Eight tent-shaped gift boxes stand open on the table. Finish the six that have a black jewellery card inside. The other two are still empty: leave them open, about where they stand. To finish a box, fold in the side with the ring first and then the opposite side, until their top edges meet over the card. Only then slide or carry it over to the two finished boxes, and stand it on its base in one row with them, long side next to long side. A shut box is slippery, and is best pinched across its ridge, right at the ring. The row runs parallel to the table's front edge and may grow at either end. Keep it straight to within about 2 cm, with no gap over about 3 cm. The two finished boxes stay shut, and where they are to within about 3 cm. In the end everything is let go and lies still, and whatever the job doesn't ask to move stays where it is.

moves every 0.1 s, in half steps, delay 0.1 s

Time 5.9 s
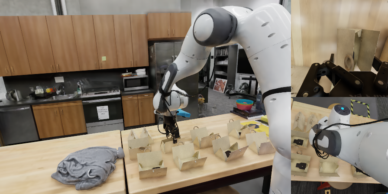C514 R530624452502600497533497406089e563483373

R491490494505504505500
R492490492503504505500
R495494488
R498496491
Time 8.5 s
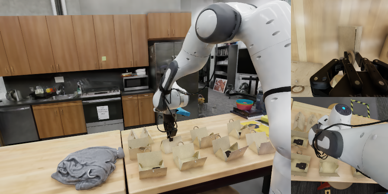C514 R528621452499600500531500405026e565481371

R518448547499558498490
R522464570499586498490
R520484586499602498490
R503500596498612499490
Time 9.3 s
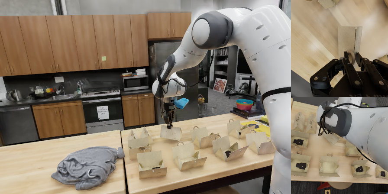C514 R530611471498600500446499416026e562485375

R433522594499618498490
R434532582499604498490
R439544570499590496490
R454552554499560496490
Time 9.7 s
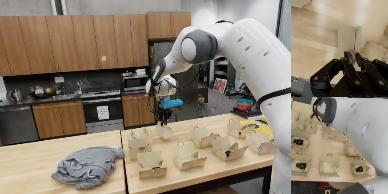C514 R521611482498600500409498459026e555494380

R469556539499534496490
R481550526499516498490
R491544518499508498490
R494534513
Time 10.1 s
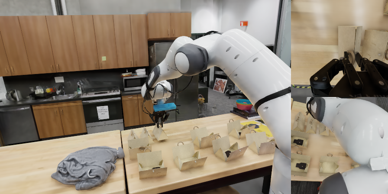C514 R516617487499600500403499477026e550502383

R495526511
R497522510
R500522508
R500520506
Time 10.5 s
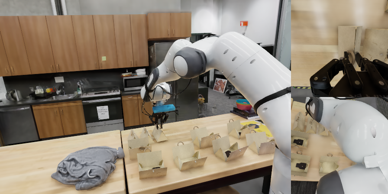C514 R515619487500600500402500478026e549504384

R500518506
R500516506
R500516506
R500514506
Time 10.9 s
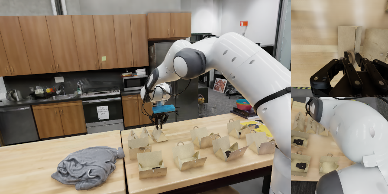C514 R515620487500600500402500479026e549504385

R501512504
R501506502
hold
hold
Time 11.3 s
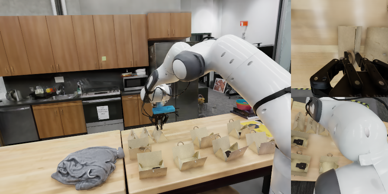C514 R515622488500600500402500479026e548506385

hold
hold
hold
R501498498500498500540
R501494498500498500540
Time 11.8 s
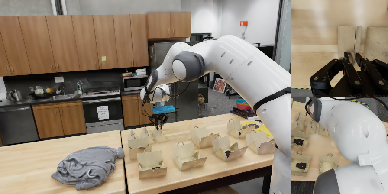C514 R515622488500600500402500479026e548506385

R501464498500498500540
R501434498500498500540
R488412470501474496540
R477398440502450494534
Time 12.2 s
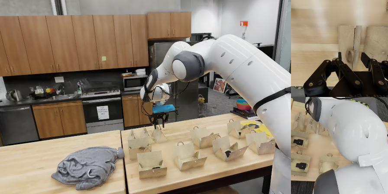C514 R515619489500600500402500478060e548505384

R464420403505422491524
R460448375505404489514
R460474358508392488500
R459488354511388491500
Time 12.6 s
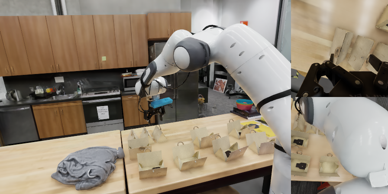C514 R508608479505600503417506445089e548496377

R459492354512384493500
R460488352514384495500
R461484355515384498500
R459480354516384500500
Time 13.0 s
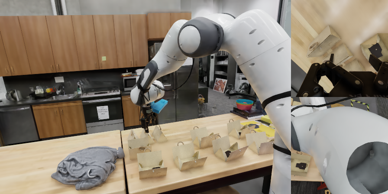C514 R500610461507599511459513410089e550487367

R467478371516396502500
R473476387514410504500
R486476422509440505500
R497476451507464506500
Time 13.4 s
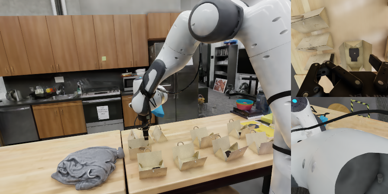C514 R494610445501598519505519402089e554480360

R501478473505480505500
R500480484505486504500
R500480485505488504500
R497482487505490504500
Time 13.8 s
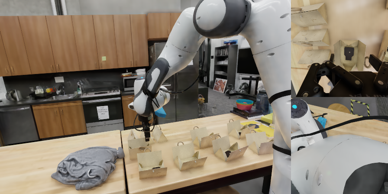C514 R494609442499598519513519403089e556478358

R497484487503492505500
R499488489501496502500
R502492494
hold
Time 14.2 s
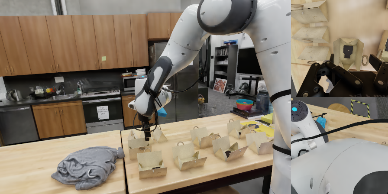C514 R493607440497598521516521404089e558477357

hold
R499504504
R499504504
R497504503
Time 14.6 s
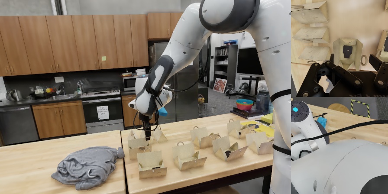C514 R494607440496598521517521404089e559477357

R497504503
R497504503
R497504503
R497504503
R497504503
R496542505
R494580507
R494592509
R495590509
R492558521
